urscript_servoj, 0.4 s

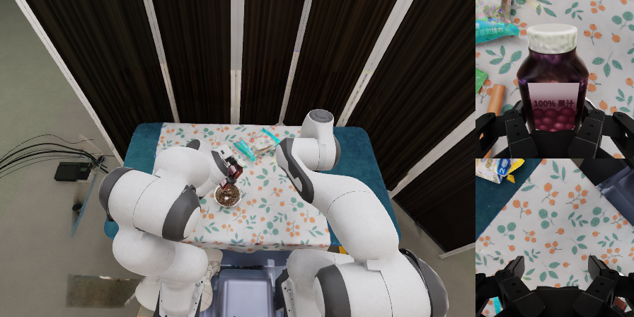R joints -5 -32 13 -148 7 117 92, 372 -192 297, 0 -2 -100, -72 69 -1, 80. L joints -6 -6 -14 -154 -60 158 46, 424 86 149, 20 -40 -90, -84 -54 5, 57. Camera -169 35 1176, 56 2 -83, 6 -100 2
servoj([-0.0903, -0.5531, 0.2335, -2.5912, 0.1163, 2.0500, 1.6089]) # right
rq_move(15) # right
servoj([-0.1109, -0.1009, -0.2445, -2.6925, -1.0529, 2.7560, 0.8103]) # left
rq_move(83) # left

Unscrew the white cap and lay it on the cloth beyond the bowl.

servoj([-0.1097, -0.4964, 0.2638, -2.5623, 0.1432, 2.0772, 1.7288]) # right
servoj([-0.1925, -0.0537, -0.2598, -2.6337, -1.4423, 2.7388, 1.1811]) # left
rq_move(202) # left
